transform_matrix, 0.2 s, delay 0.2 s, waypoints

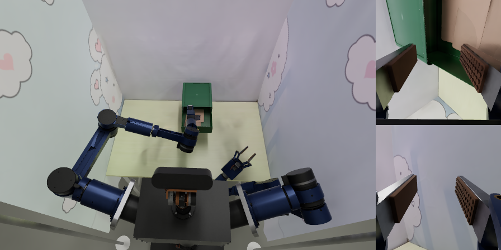R 312 -330 219, 55 -66 51, -65 -72 -23, 46. L 528 2 253, 75 6 -66, -66 0 -75, 50. Camera -187 -29 1282, 52 3 -85, 4 -100 -1
right matrix: -0.520 -0.653 0.551 0.312 0.206 -0.721 -0.661 -0.330 0.829 -0.231 0.510 0.219; gripper: 0.046
left matrix: 0.046 -0.661 0.749 0.528 -0.998 -0.005 0.057 0.002 -0.034 -0.750 -0.660 0.253; gripper: 0.050

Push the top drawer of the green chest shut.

right matrix: -0.518 -0.654 0.551 0.312 0.207 -0.721 -0.661 -0.330 0.830 -0.228 0.509 0.219
left matrix: 0.040 -0.637 0.770 0.524 -0.999 0.000 0.052 0.002 -0.033 -0.771 -0.636 0.265; gripper: 0.046
